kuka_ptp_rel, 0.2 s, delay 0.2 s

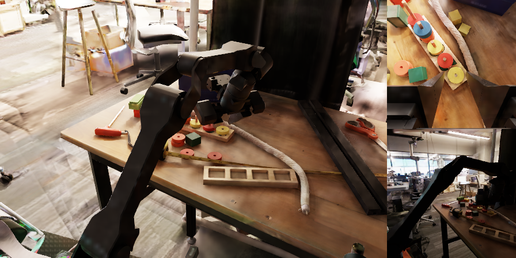R joints -9 132 122 -66 -25 -58, 507 -10 44, 29 38 -88, 79 -61 0, 43. Camera -299 -334 519, 77 40 -50, 46 -89 0

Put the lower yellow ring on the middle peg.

PTP_REL {A1 0.01, A2 0.00, A3 -0.10, A4 0.08, A5 0.00, A6 -0.01}
GRIP(42.7)
